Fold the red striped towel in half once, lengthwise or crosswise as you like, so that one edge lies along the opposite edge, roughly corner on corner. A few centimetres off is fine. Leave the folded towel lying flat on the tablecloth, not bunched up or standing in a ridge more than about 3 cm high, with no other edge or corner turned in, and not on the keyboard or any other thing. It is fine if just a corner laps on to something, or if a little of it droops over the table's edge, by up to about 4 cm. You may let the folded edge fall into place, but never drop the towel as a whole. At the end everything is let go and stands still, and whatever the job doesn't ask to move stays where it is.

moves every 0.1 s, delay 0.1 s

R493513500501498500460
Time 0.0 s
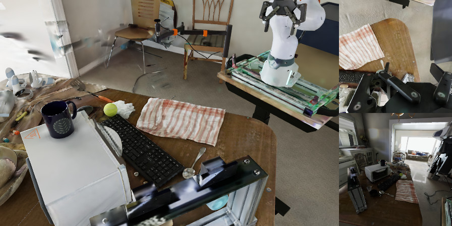C537 R593587484499598482577489438089e669524590

R486526500502497500460
R479538499502495501460
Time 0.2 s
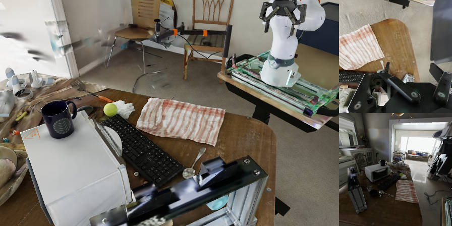C537 R593588484500599483577489438082e668524589

R473544499502494501466
R471546500502493501477
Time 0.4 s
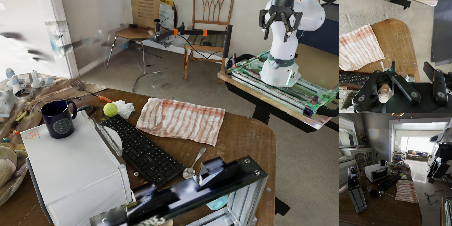C537 R591594484500599484579490439061e667522588

R470546500503493501487
R477532501502494501500
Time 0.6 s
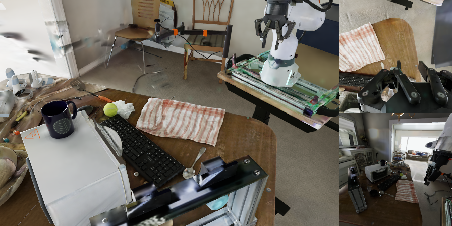C537 R588600484501599485580490441044e664519585

R477532500502494502500
R475533500502494502500
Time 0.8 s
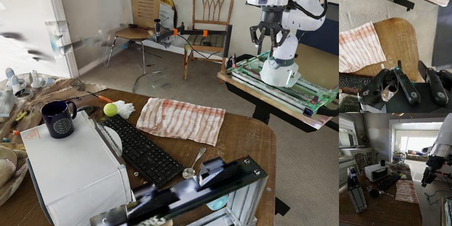C537 R585606484502599486582491443042e661516582

R473539501502493502500
R478531502502495502500
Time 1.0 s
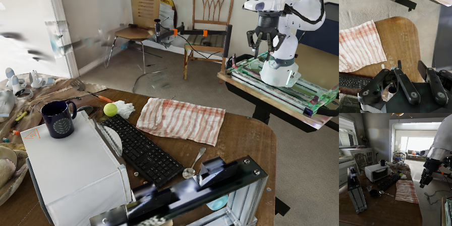C537 R582611483501599487583492445042e658514579

R477534502502494502500
R476535501502494502500
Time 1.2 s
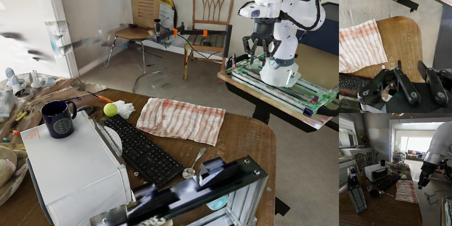C537 R580616483502599488584492447042e655512575

R474539501502493502500
R473544501502493502500
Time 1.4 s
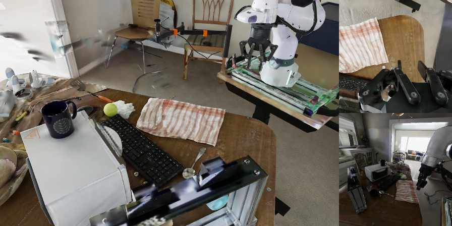C537 R577621483502599489586493449042e651510572

R472547501503493502500
R472548501503493501500
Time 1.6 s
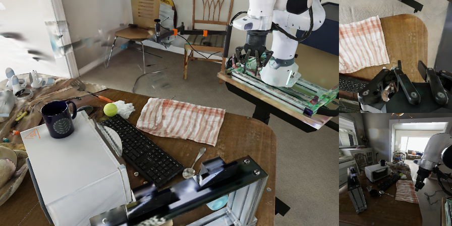C537 R575627483501599490587494451042e646508567

R478535501502494501500
R478535501502494501500
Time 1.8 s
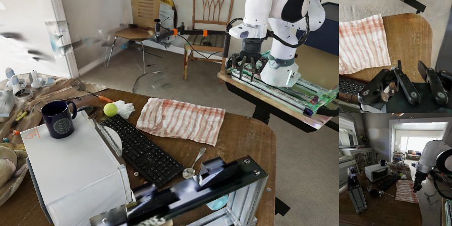C537 R572634483502600491588494453042e641506561

R476535499502494502500
R473539498502493502500
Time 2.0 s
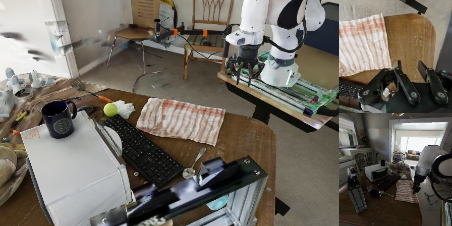C537 R570639484502600492589495455042e636505557

R472544498503493502500
R472547498503492501500
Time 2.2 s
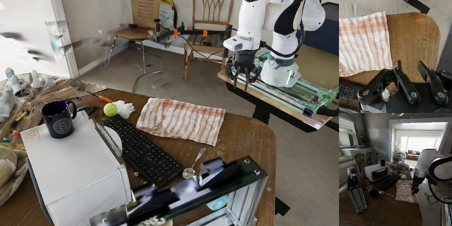C537 R568644484501600493590496457042e631505552

R472549498504492501500
R477536497503494501500
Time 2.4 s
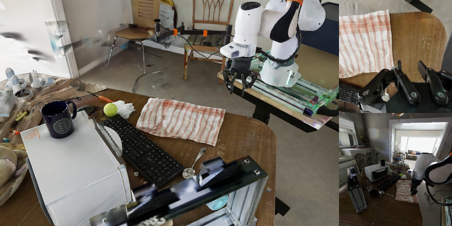C537 R565651484502600495592496460042e625505545

R478536496502494501500
R477538496502494502500
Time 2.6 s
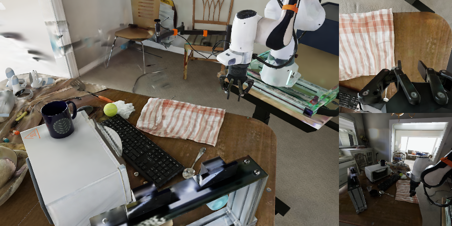C537 R563657484502600497593497462042e620507539

R477542496502493502500
R478547497502493501500
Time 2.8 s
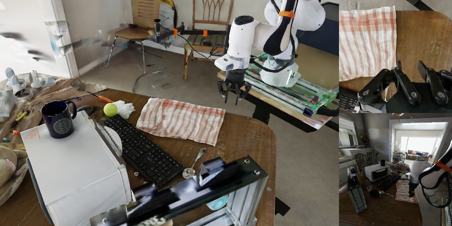C537 R561662484501600498593498465042e615508534

R479548497502494501500
R480545497501495501500
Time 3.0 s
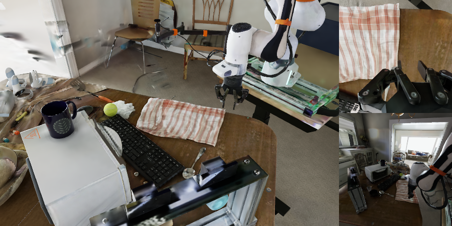C537 R560669484501600499595499467042e610511528

R483535496500496501500
R486528495499497501500
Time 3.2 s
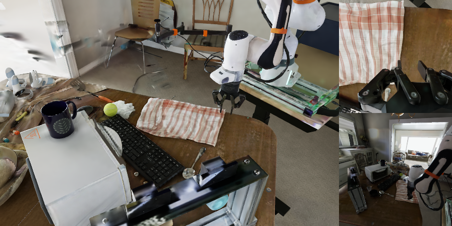C537 R558675485501600501595499469042e605515523

R489523495
R490519495
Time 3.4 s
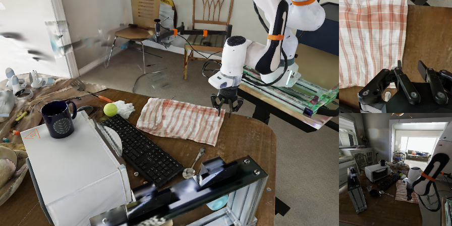C537 R557680485501600501596499470042e601518520

R491516495
R492513495
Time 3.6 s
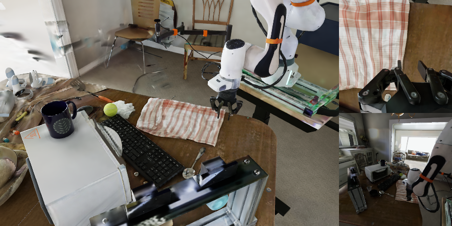C537 R556682484501600501596499471042e599519518

R492509495
R493508496
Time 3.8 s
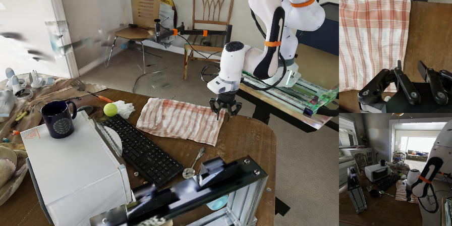C537 R556684484501600501596499471042e597521517

R493508496
R493509497
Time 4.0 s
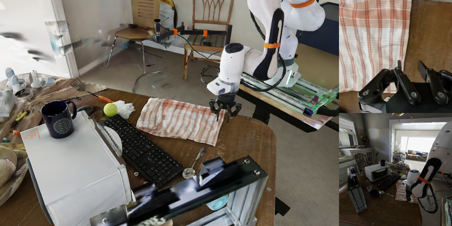C537 R556686484501600501596499471042e596522516

R493508497
R493506497
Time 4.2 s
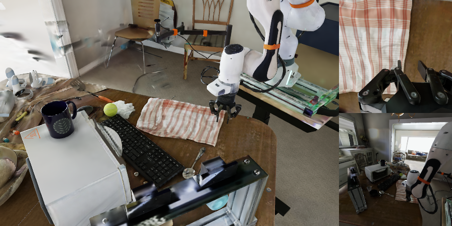C537 R556687484501600501596499471042e596523515

R493503496
R494501496
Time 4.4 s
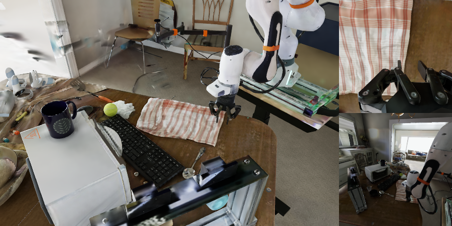C537 R556688484501600501596499471042e595523515

R494499496
R494499496
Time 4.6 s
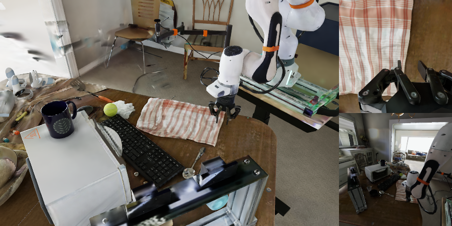C537 R556688484501600501596499471042e594524515

R494499497
R495499498
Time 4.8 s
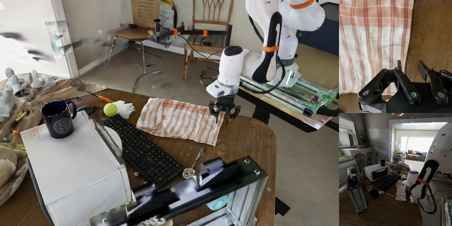C537 R555688484501600501596499471042e594524515

R497500499
hold
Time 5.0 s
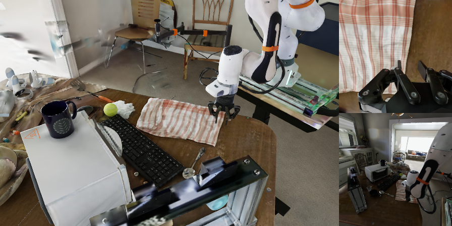C537 R554688484500600500596500471042e594524515

hold
hold
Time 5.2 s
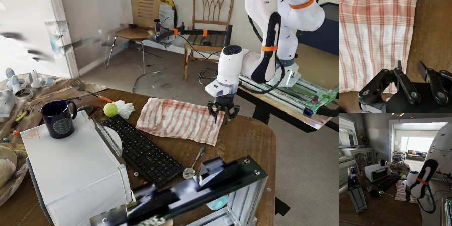C537 R554688483500600500596500471042e594524515

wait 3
R498502499
R496504499
R495505499
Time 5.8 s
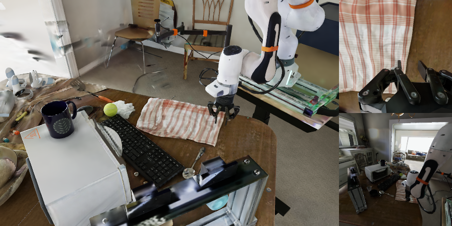C537 R554688483500600500596500472042e594524515

R496507499
R497508500
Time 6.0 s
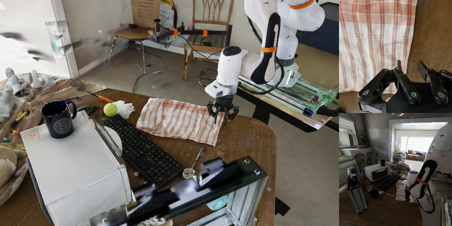C537 R554689483500600500596500471042e593525514

R498509500
R498510500
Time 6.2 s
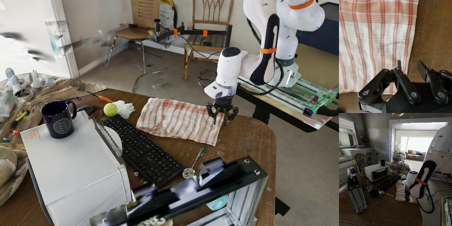C537 R553690483500600500596500471042e592526514

R499510500
R499510499
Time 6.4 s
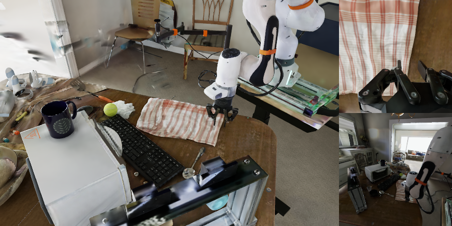C537 R553691483500600500596500471042e591527513

R499510499
R499509499
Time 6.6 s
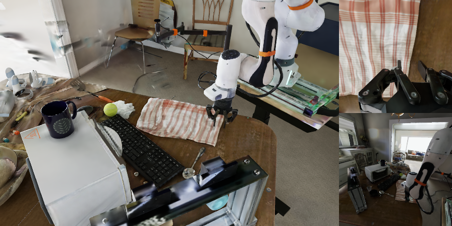C537 R553693483500600500596500471042e590528513

R499509500
R499509500
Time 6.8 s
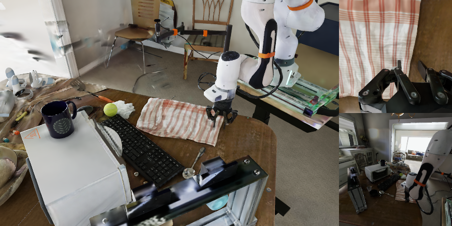C537 R553694483500600500596500471042e590529512

R499509500
R499510500
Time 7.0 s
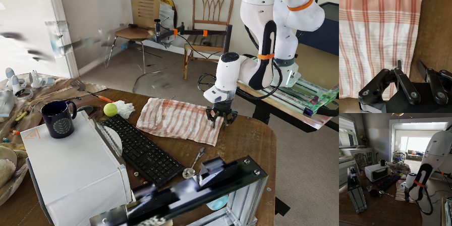C537 R553695483500600500596500471042e589530512

R500500500
hold
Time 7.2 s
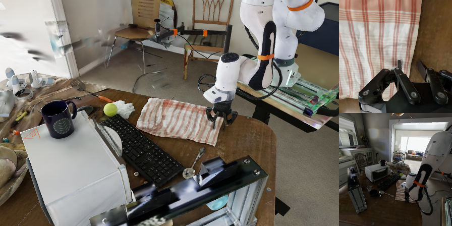C537 R553695483500600500596500471042e589530511

hold
hold
R500500500500500500460
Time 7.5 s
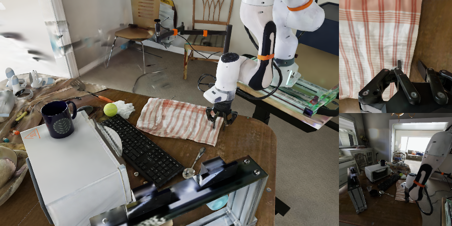C537 R553695483500600500596500471042e589530511

R500500500500500500460
R501500500500500500460
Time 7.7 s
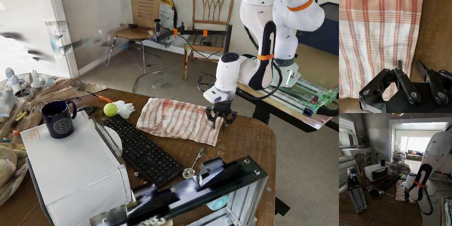C537 R552695483500600499596500471035e589530512

R504502501501500499471
R505503503501500499481
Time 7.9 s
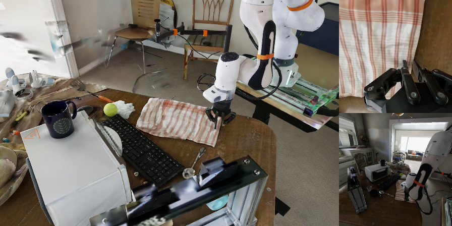C537 R552695482499600499596500471015e589530512

R504502503501500499491
R503501502501500499491
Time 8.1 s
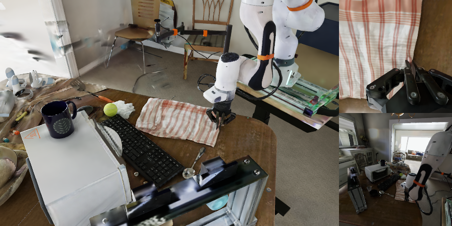C537 R552695482499600499596500471009e588530512

R502501502501500499491
R502500502
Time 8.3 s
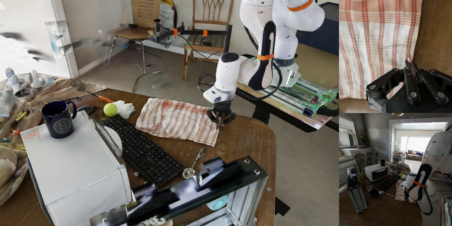C537 R552695483500600499596500471009e588530511

R502500502
R502500502
R502500502
R502500502
R502500502
R502500501
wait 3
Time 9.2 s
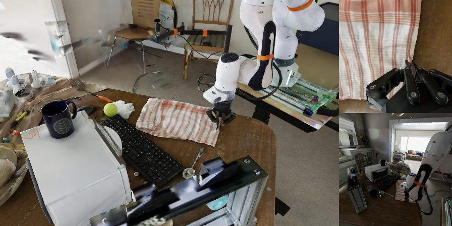C537 R553695483500600499596500471009e589530511

hold
R502481501
R502462500
R503444499
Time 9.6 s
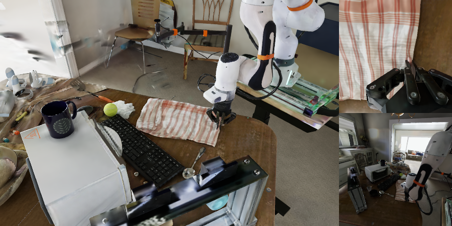C537 R553695483501600500596499471009e589529512

R503429497
R502421498
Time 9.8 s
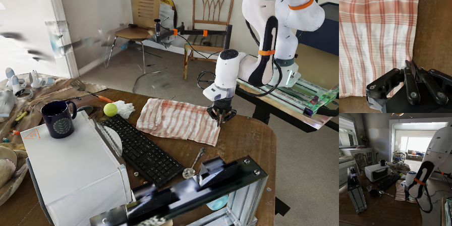C537 R553689483502600501596498472009e593525514

R501419500498501502492
R491424504498501503492
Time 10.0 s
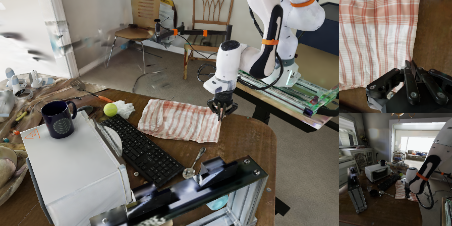C537 R553679482503600501596498472009e599519519

R482430509499501503492
R471444512499501503492
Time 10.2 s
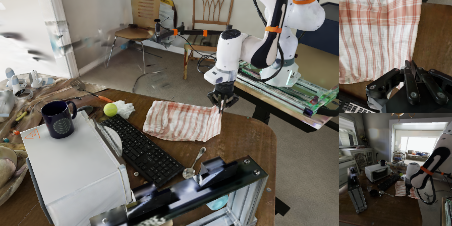C537 R551669482503600501596498473009e605514525

R464455514499502503492
R463467511
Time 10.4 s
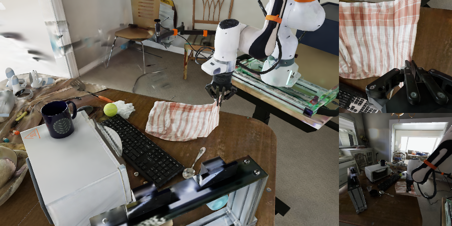C537 R548662484502600501596498472009e609511530

R457475511
R453479511
